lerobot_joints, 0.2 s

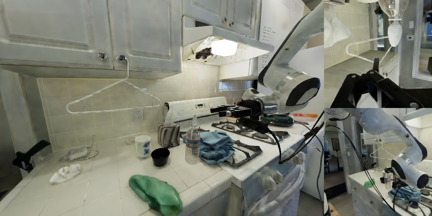R joints -24 13 -17 -133 82 87 -146, 508 -92 247, 55 83 -10, -84 55 0, 75. Camera 253 339 350, 84 -52 -16, -53 -85 -4
{"j1.pos": -24.2, "j2.pos": 12.5, "j3.pos": -17.4, "j4.pos": -133.5, "j5.pos": 81.9, "j6.pos": 87.5, "j7.pos": -146.1, "grip.pos": 85}

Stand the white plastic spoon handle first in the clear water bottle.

{"done": true}
